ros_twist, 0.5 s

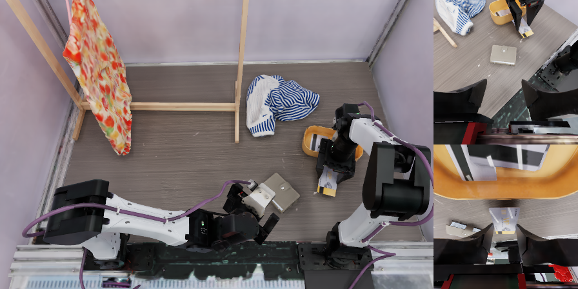R 235 -323 39, 2 0 -100, -28 -96 0, 54. L 104 -86 116, 63 -61 -48, -69 -72 1, 87. Camera -172 0 960, 50 2 -87, 0 -100 -3

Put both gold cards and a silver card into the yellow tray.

right_twist: {linear: {x: 0.094, y: -0.028, z: 0.099}, angular: {x: 0.00, y: -0.04, z: 1.24}}
right_gripper: {position: 0.050}
left_twist: {linear: {x: 0.000, y: 0.000, z: 0.000}, angular: {x: 0.00, y: 0.00, z: 0.00}}
left_gripper: {position: 0.087}
